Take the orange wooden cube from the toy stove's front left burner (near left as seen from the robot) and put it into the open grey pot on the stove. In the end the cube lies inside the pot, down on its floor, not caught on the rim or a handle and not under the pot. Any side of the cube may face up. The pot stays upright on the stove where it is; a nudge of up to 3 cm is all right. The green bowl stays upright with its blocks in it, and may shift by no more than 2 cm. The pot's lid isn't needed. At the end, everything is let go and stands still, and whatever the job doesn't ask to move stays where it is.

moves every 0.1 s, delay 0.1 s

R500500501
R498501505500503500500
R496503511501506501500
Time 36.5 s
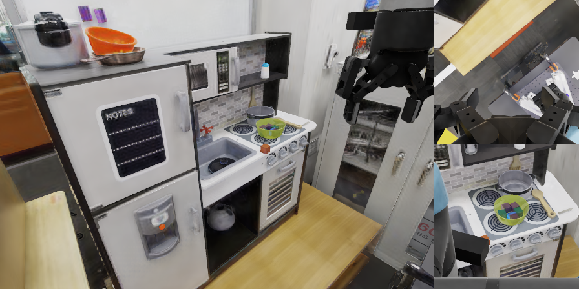C529 R565545339500600497600500500085

R493505518501511502500
R490508526502515502500
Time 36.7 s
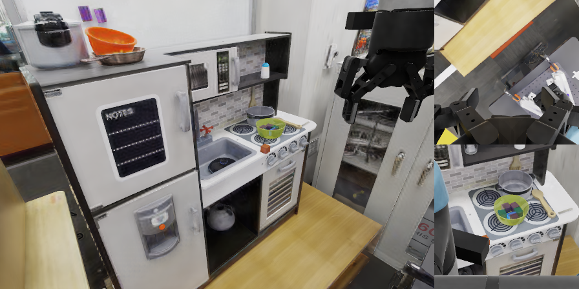C529 R564546340499600498600501497085

R487510534502520503500
R485513541503524504500
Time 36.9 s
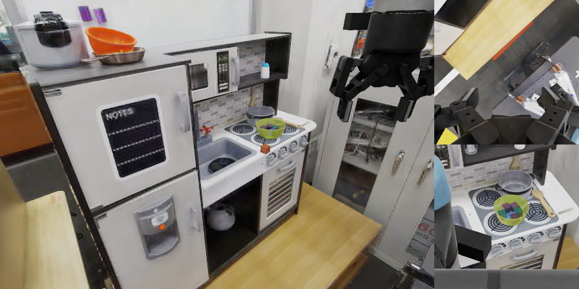C529 R563547344498600499600502491085

R483516548503528505500
R481518554503532506500
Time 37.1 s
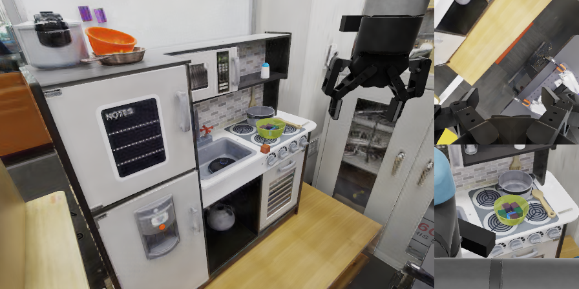C529 R561548349496600500598504481085

R480521560503536507500
R479525564502539508500
